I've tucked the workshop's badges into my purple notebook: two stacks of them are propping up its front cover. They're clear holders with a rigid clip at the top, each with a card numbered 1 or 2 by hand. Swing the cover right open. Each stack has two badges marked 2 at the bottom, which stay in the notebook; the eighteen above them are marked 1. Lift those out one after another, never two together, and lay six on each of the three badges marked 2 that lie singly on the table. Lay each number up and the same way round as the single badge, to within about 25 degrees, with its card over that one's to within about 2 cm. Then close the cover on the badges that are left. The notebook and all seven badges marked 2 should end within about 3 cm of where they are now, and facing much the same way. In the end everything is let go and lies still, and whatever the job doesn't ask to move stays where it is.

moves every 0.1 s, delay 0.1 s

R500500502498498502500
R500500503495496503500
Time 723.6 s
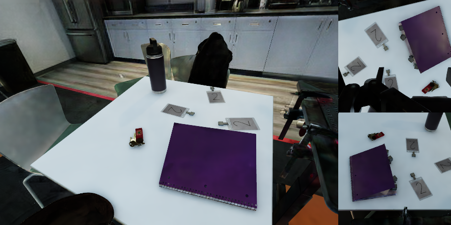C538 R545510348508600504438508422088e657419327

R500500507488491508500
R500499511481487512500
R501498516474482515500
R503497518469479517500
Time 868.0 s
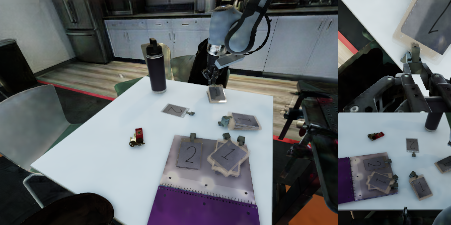C538 R550611451501599517411508456021e604461389

hold
R500500500500500500515
R500500500500500500515
R500499500500500500515
R500498500500500500507
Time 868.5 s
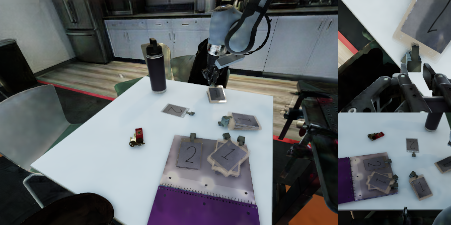C538 R550611451501599517411508456032e604460389

R500492500
R500487500
R501479493499502500500
R502472486499504500500
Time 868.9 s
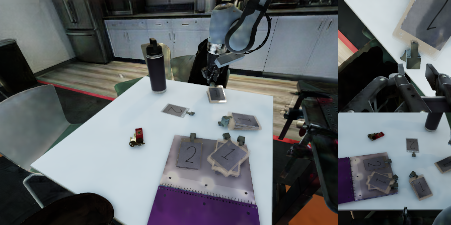C538 R549609451501598517410508456036e604459388

R502472470498508500500
R502474456498511500500
R502482436497516500500
R503489423497520501500
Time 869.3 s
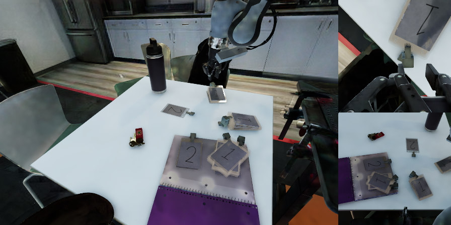C538 R550601442501599516407507465036e605451382

R504493412497524501500
R504495406497526503500
R504495404498527503500
R504495404499527504500
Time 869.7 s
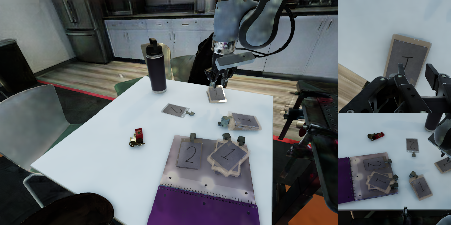C538 R551601415505599513401507488036e602444369

R504494406499527504500
R504494407499527505500
R503494408499527505500
R503494410500526504500
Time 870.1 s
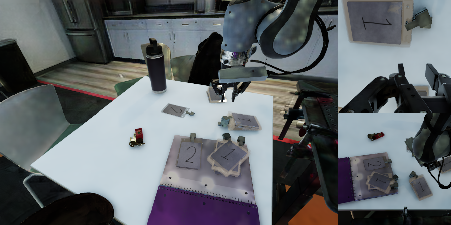C538 R554601385506599510401504515036e600439354

R502495416500523504500
R500497422500520504500
R499502437500516504500
R499506449500512503500
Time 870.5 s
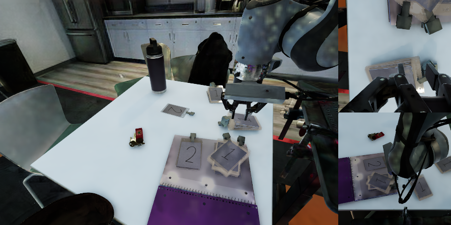C538 R556601361506599509406503533036e599436341

R498512468500508503500
R496516480500505502500
R495520493501503502500
R493523499
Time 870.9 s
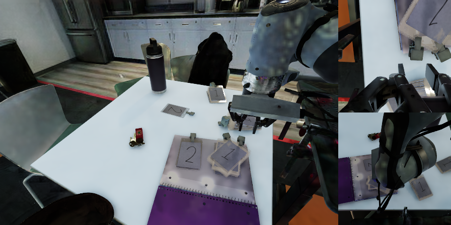C538 R558602349505600508408502539036e599436334

R492522501
R491521502
R489517502
R488515501
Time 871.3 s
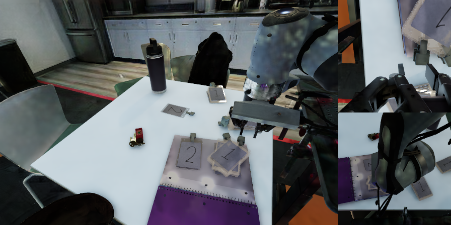C538 R559607349505600508408502540036e595439333

R488512501
R488510500
R489508500
R489507500
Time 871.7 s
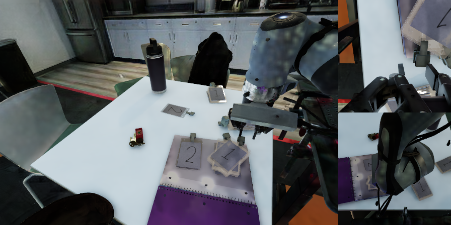C538 R558608350505599509408501540036e593441333

R489507500
R491507499
R494506499
R497504500
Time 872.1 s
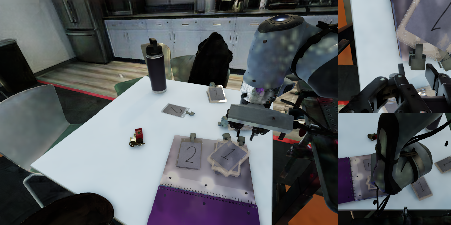C538 R556609349504600509409500541036e592442332

hold
hold
R501498501
R501497501
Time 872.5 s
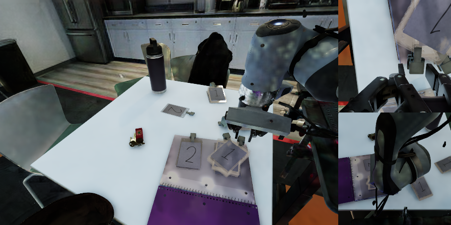C538 R556611349504600509409500541036e591443332

R501497501
R501497501
R501497501
R501497501
R501497501
R501497501
R501498501
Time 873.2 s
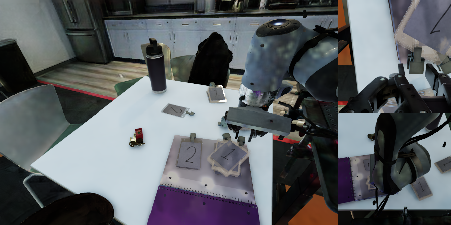C538 R555610349504600509409500541036e591443332

R501498501
R502498500
R502499500
R502499500
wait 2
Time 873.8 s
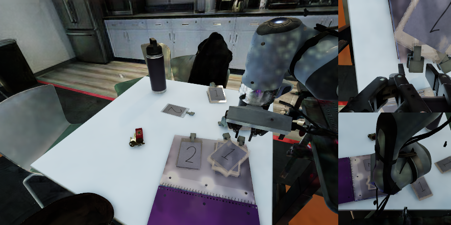C538 R556610349504600509409500541036e591443332

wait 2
R500501500500501500500
R500501500500502500500
R500501500500501500464
R500501499500500500464
R500501499500499500468
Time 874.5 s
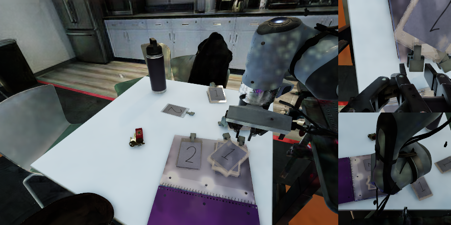C538 R556610350504600509409500541027e591443332

R500501499500499500478
R500501499500499500480
R500501499500499500480
R500498499500499500480
R500494499
R500487500
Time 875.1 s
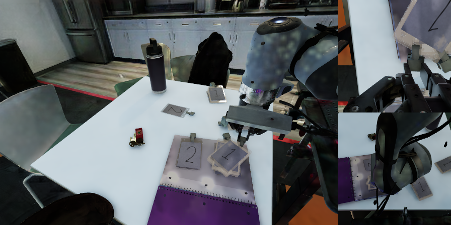C538 R556610350504600509409500541020e592443332

R500480501
R500471511500497499490
R501465520500494498490
R501466537500489498490
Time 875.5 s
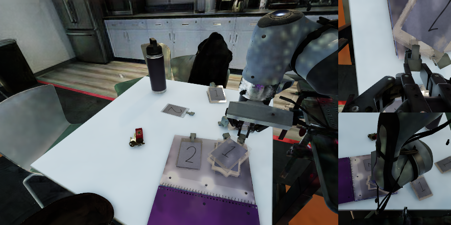C538 R555605351503600509408500539020e596439334

R502469551501485497490
R503478571501480496490
R503487585502476496490
R500493596502474496490
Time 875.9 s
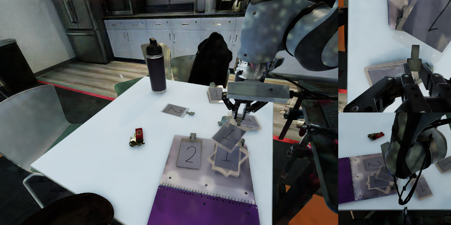C538 R555597369504599510402501522020e602435343

R498498601503473495490
R496502602503472495490
R493506600503471495490
R492509599503471495490
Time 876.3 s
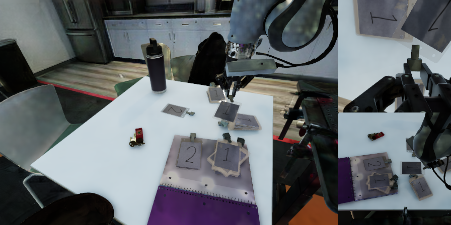C538 R555594400503599514400503494020e604436356

R491511600503471495490
R490513597503474495490
R490514595503476496490
R490521583502481496490
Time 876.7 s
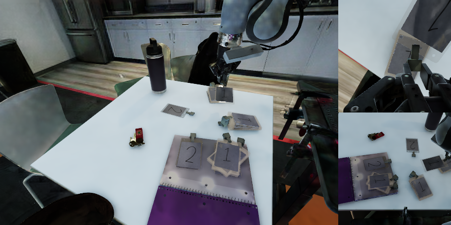C538 R553594429501598518405507468020e605442370

R490528572501485497490
R489536553501490497490
R489540539500494498490
R489539522500496498490
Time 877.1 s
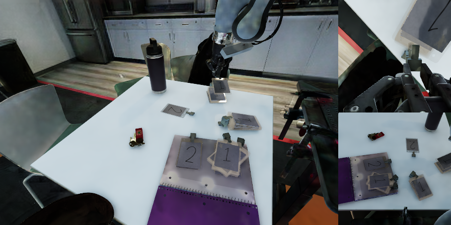C538 R553598446500598520409508459020e605449380

R490534512500497498490
R491527507
R492520505
R493514505
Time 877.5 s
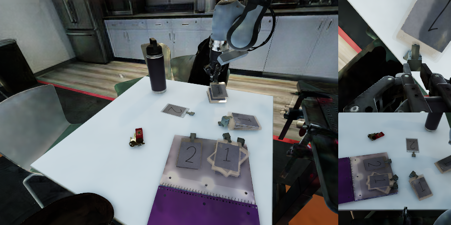C538 R552606450501598519410510457020e602456384

R494510504
R494509503
R495508503
R495508502
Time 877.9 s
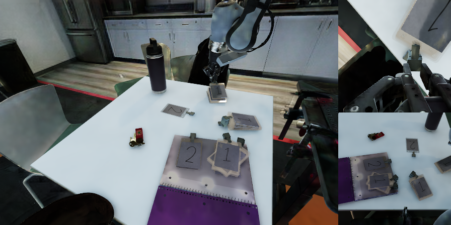C538 R551607450501598519411510456020e602457385

R496507502
R497504501
R498501500
hold
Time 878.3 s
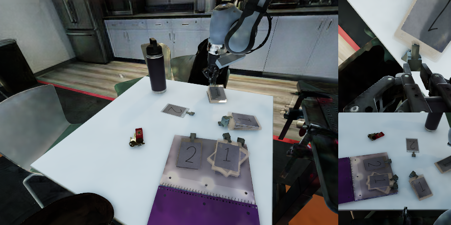C538 R550609451502598520411511455020e601459386

hold
R501498500
R501498499
R502498499
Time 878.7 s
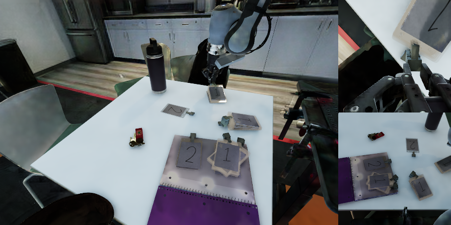C538 R549609451501598520411510456020e601459386

R502498499
R502499499
R502499499
R502499499
R502499499
R502499499
R502499499
R502498499
R501498499
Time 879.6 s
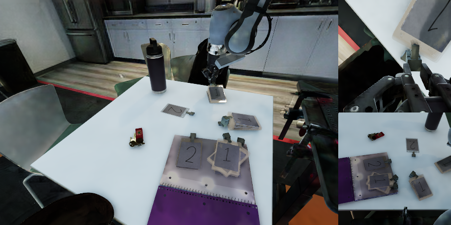C538 R550609451501598520411510456020e601459386

R501498500
R500498500
hold
hold
hold
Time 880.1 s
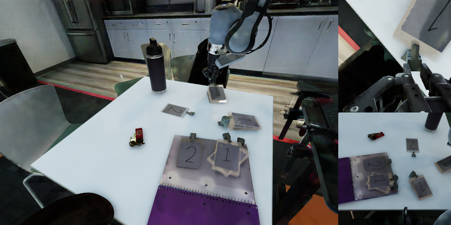C538 R550609451501598520411510456020e601459385

hold
hold
R500500500500500500516
R500499500500500500516
R500498500500500500516
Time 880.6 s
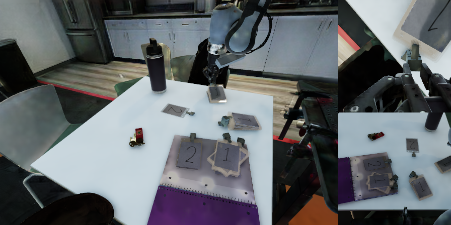C538 R550609451501598520411510456024e601459385

R500497500500500500507
R500493499
R501488499
R500481491499501500500
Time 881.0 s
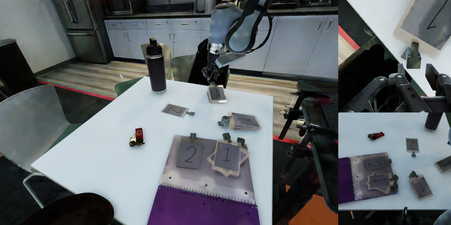C538 R550607451501598520411510456036e601457385

R500475483
R498477465497504499500
R497481450497506499500
R495488429496508499500
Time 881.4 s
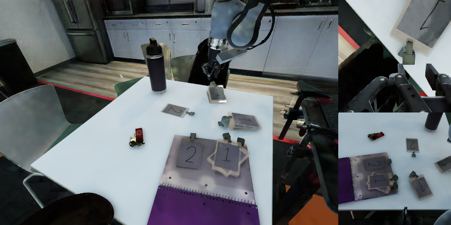C538 R549601445500598520410509458036e602452380

R495493415495510499500
R495496406495511499500
R495496402496512500500
R495495402496512501500
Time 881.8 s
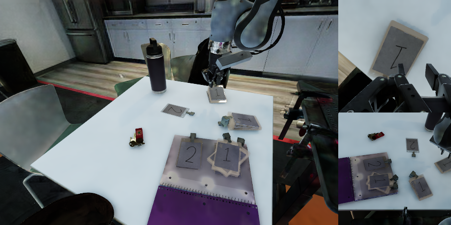C538 R546601418503599515407509465036e600446369

R495495402496512502500
R494495404496512502500
R494495405497513502500
R493496410497512502500
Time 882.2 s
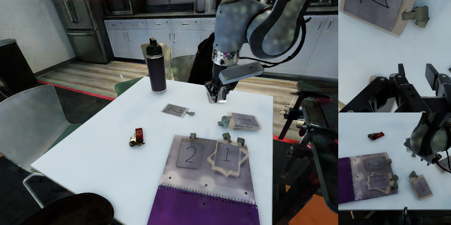C538 R545601390504599511404507473036e598441357

R493498414497510502500
R493503428498508502500
R493508440498507502500
R494514459499505501500
